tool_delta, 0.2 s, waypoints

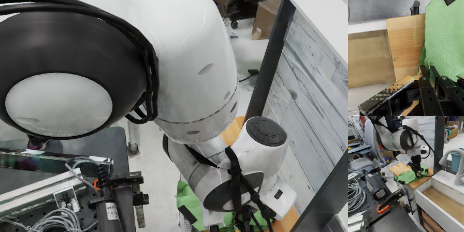R 149 782 363, 0 100 0, -10 0 100, 9. Camera 814, 0 74 67, 100 0 0

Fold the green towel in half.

R501501498500500500491
